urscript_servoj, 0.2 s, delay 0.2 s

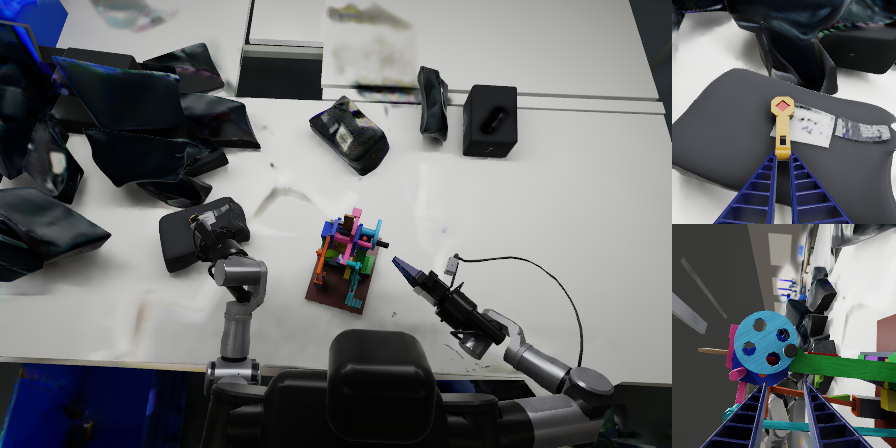R joints -20 -75 54 -113 -49 -35 -2, 392 -121 227, 68 73 5, 11 -3 -99, 35. L joints -20 14 7 -102 154 -73 -136, 491 439 112, 60 60 -53, 70 -71 0, 14. Camera 55 48 1298, 38 0 -93, 4 -100 2
servoj([-0.3486, -1.3176, 0.9422, -1.9730, -0.8613, -0.6152, -0.0357]) # right
rq_move(168) # right
servoj([-0.3506, 0.2529, 0.1238, -1.7848, 2.6836, -1.2813, -2.3795]) # left
rq_move(221) # left

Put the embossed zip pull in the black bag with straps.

rq_move(166) # right
servoj([-0.3451, 0.2490, 0.1217, -1.7632, 2.6728, -1.2602, -2.3920]) # left
rq_move(255) # left
